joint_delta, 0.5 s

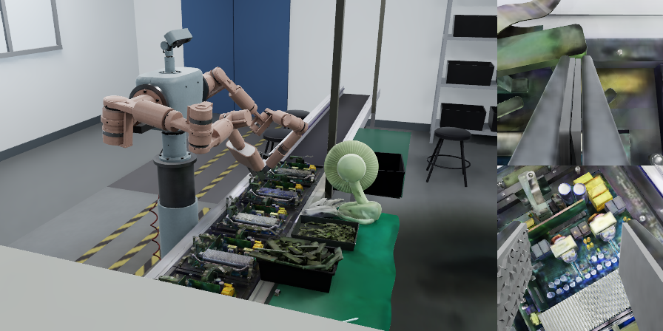R joints -8 79 4 -101 70 60 34, 374 6 203, 21 54 -81, 87 -49 -10, 39. L joints -123 -60 143 -93 -72 117 126, 257 409 50, -61 0 -79, 0 100 0, 0. Camera 946 -1677 893, -32 88 -34, 94 34 0

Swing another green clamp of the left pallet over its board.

R500500500500500500500501 L538527500429493492459500
